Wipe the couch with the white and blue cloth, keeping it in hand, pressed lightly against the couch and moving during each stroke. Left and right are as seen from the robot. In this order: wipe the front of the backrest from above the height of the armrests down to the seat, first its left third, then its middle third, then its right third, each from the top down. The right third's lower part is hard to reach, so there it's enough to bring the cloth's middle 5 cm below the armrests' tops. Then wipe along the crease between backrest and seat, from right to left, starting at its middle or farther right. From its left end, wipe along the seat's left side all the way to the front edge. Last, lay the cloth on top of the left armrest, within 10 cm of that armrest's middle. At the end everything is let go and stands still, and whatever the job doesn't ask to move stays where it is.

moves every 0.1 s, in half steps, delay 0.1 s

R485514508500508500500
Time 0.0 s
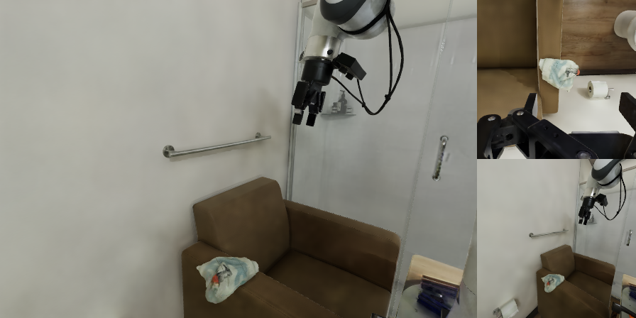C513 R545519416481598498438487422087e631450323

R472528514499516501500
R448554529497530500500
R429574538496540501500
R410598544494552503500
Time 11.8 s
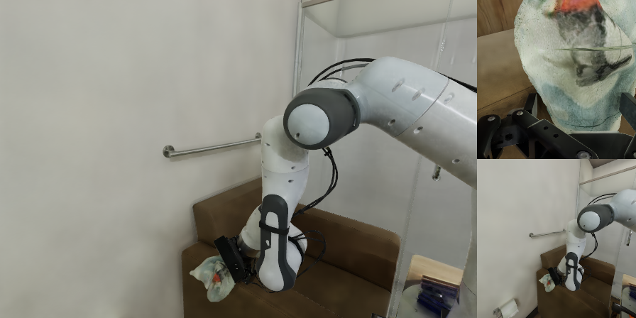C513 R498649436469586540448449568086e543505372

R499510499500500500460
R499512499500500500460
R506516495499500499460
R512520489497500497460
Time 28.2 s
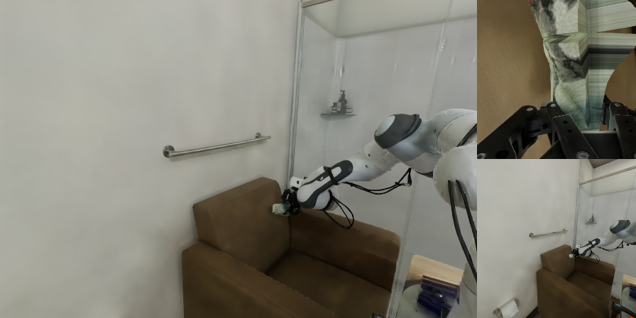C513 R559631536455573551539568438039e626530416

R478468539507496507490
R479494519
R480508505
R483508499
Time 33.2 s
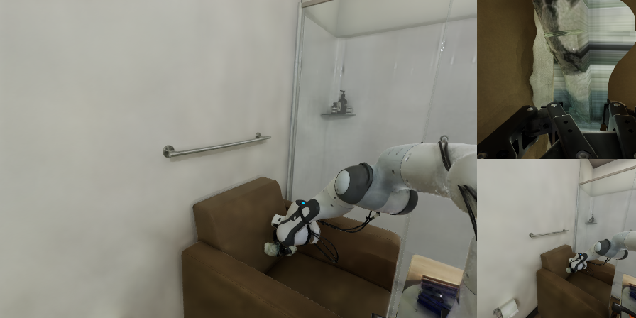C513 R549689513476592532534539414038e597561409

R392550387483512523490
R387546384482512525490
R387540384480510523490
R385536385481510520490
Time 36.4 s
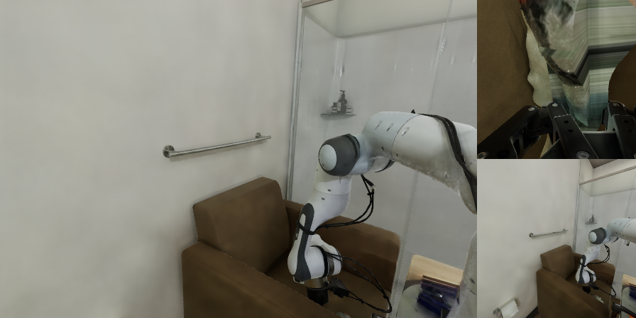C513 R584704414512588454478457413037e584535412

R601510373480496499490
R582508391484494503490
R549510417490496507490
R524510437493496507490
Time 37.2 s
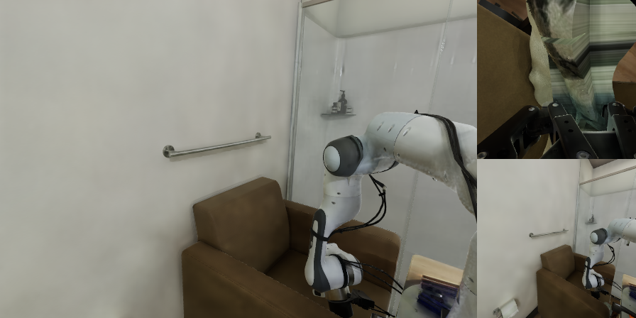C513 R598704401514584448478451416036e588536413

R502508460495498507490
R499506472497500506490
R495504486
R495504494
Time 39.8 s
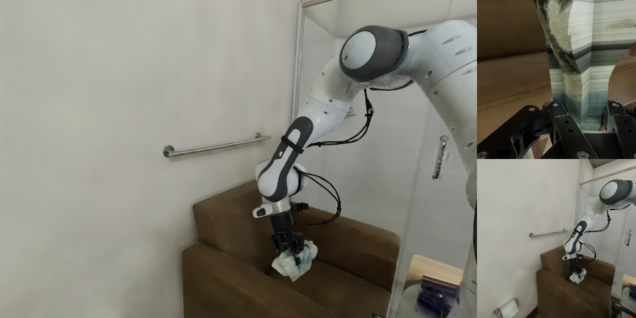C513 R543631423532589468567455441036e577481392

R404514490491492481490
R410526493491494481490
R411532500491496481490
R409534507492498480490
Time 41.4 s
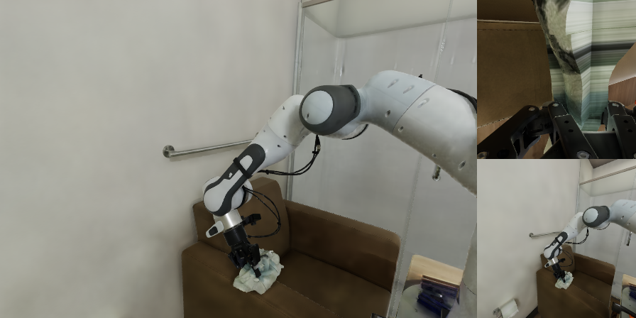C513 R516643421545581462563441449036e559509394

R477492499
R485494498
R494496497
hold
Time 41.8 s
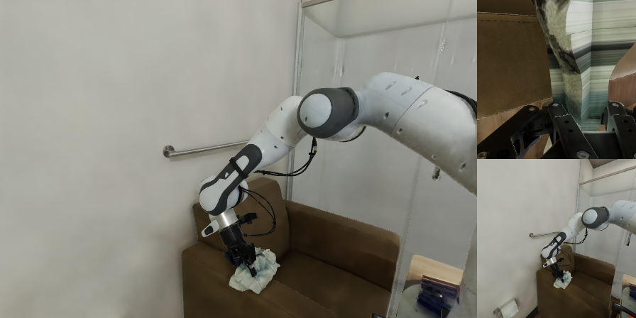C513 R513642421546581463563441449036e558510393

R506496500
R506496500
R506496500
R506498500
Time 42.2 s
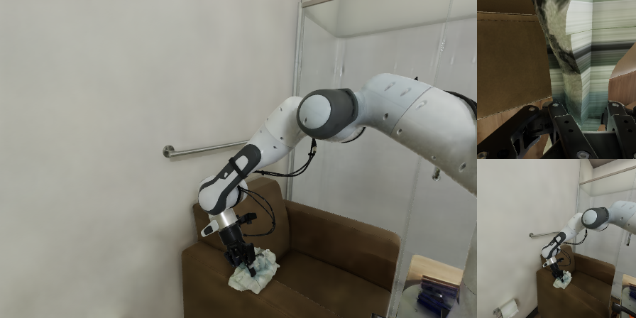C513 R513642421545581462562441448036e557510393

R504498499
R504498499
R504498499
R504498499
R504498499
R504498499
R504498499
R504498499
R503498500
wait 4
R500498500500498500514
R500498500500500500509
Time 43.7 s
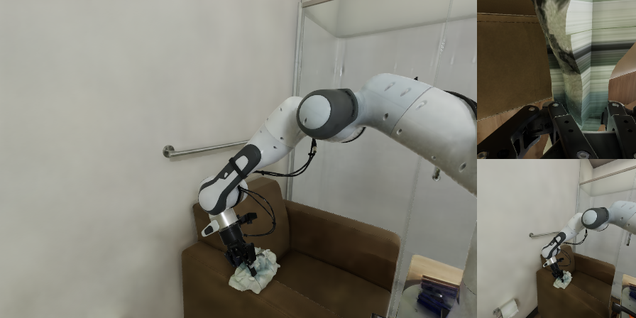C513 R514642421546581462562441449036e557510393

R499498501501500501523
R496496504501500501517
R494496505501500501529
R491498505501500501520
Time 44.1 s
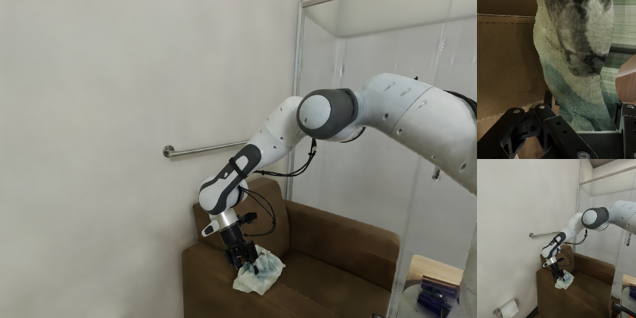C513 R514642422546581462562441449063e557510393

R490498507500500500529
R487498509500500500520
R478498517500500500511
R472496526
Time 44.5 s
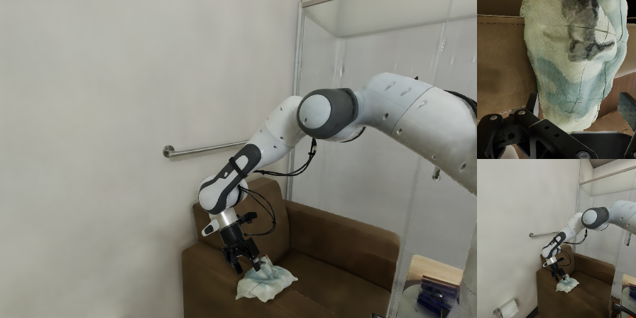C513 R513641422546581463562441449087e557510393

R463498534
R457504536
R462512532
R466516525
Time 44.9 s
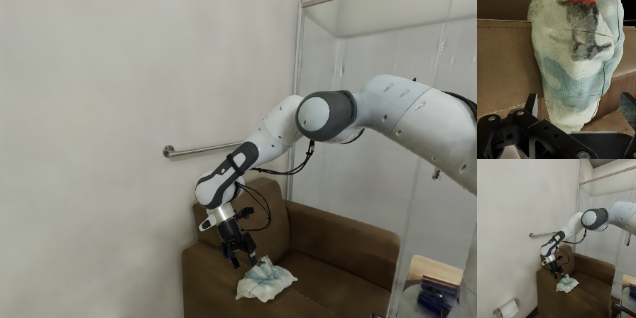C513 R510639426546581463562441449087e556512393

R474520519
R481518515
R484518512
R487516509
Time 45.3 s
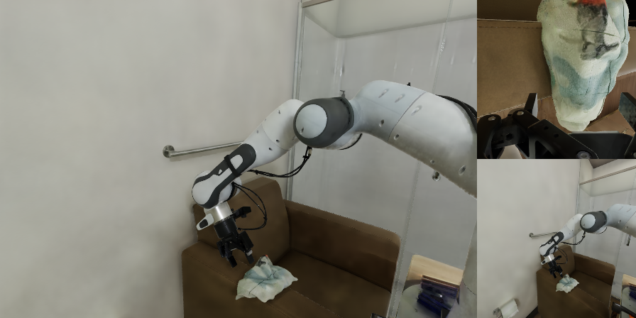C513 R509639427546581463562441449087e556515393

R487514509
R488512508
R487510509
R487506509
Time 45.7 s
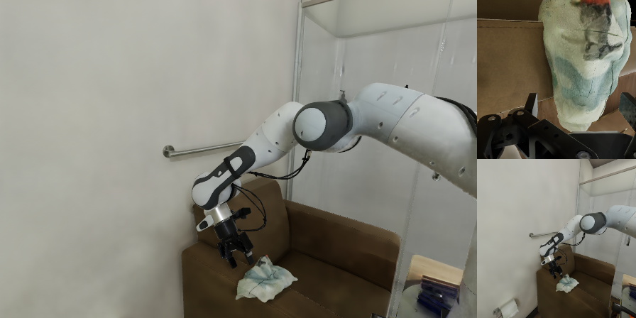C513 R508641427547580462562440449087e555517393

R487500509
R491496505
R494496503
hold
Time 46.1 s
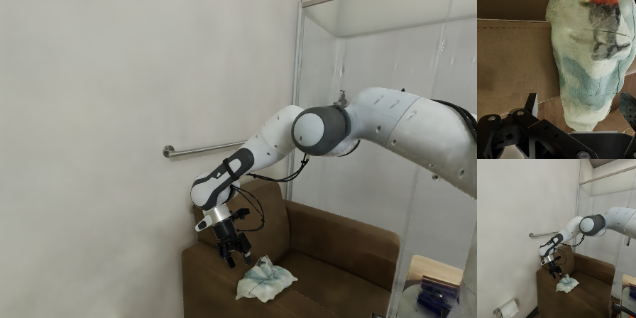C513 R507641428546581463562441449087e555519393

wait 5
R500484503501500501500
R497470506503500503500
R494438514505500506500
R492408521507500510500
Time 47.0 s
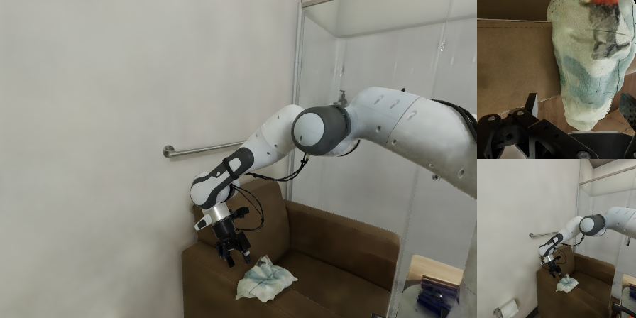C513 R506639429545581463563442448087e555517393

R495386524508500512500
R499376523508500512500
R506394516507500510500
R510416508505500509500
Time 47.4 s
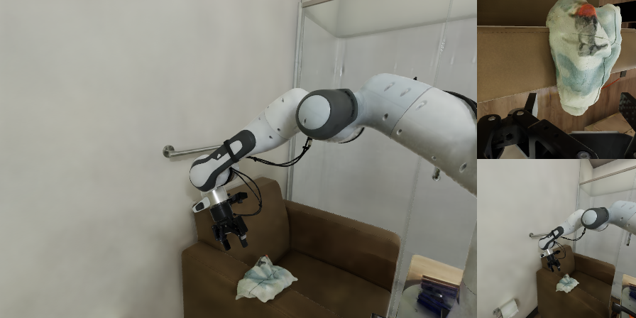C513 R502622435540586467566448446087e557507392

R514450498
R516476491
R515492489
R513498491
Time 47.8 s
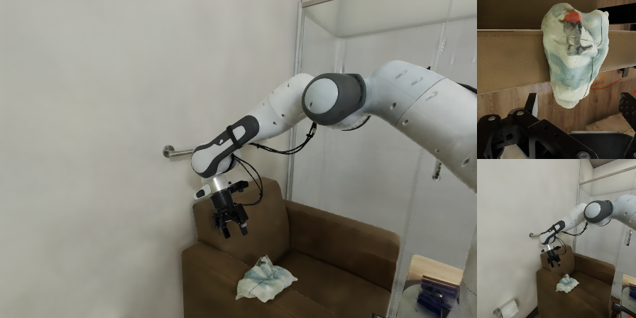C513 R503618435540586468567449446087e559502392

R510498493
R509496498
R509494498
R509496495
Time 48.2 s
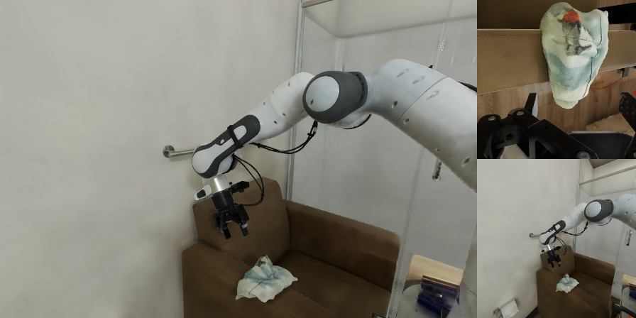C513 R503617435539587468567450445087e560501392

R507500493
R503502494
R500504497
hold
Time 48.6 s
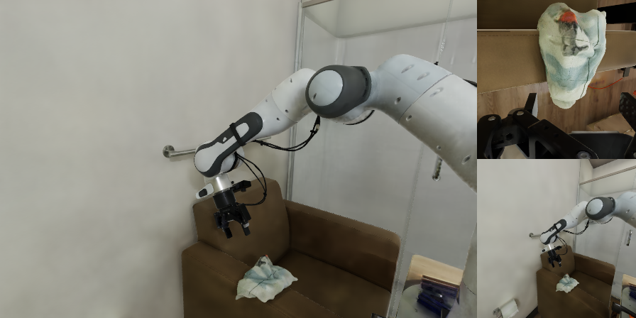C513 R504617434538587468567450445087e561499392

hold
R497502503
R497502503
R497502503
R497502503
R498502504
R497502503
R497502503
R498502504
R497502503
R497502503
R497502503
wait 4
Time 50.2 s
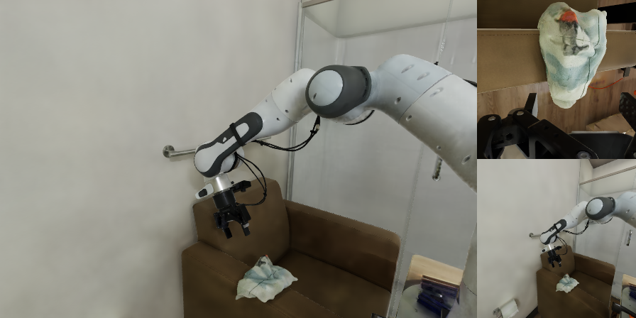C513 R504617434538587468567450445087e561499392

hold
hold
hold
hold
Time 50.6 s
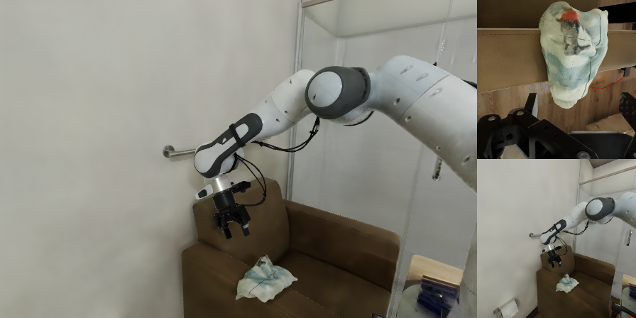C513 R504618434538587468567450445087e560499392

hold
R503498500
R503498500
R503498500
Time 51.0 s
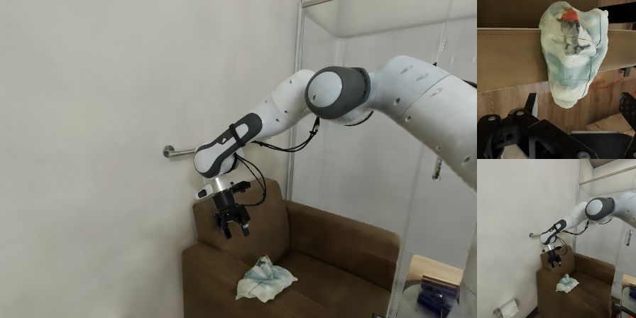C513 R504618434538587468567450445087e560499392

R503498500
R503498500
R503498500
R503498500
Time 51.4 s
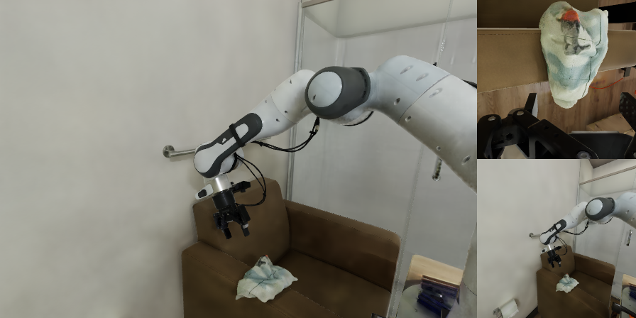C513 R504618434538587468567450445087e560499392

R503498500
R503498500
R503498500
hold
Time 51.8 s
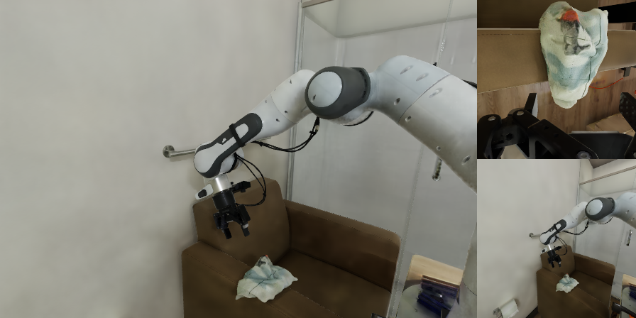C513 R504618434538587468567450445087e560499392

done
